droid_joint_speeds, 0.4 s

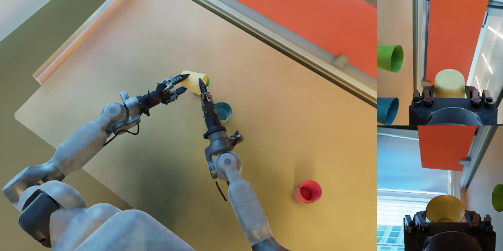R joints -27 70 -36 82 125 7 -6, 573 216 230, 63 78 -3, 5 -7 -100, 75. L joints 70 -53 -27 -93 -129 21 5, 563 264 225, 92 -40 -3, 9 14 99, 61. Camera 117 -59 1322, 27 19 -94, 58 -81 0

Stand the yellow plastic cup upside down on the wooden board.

[0.00, 0.00, 0.00, 0.00, 0.00, 0.00, 0.00, 0.00, 0.00, 0.00, 0.00, 0.00, 0.00, 0.00, 0.00, 0.49]
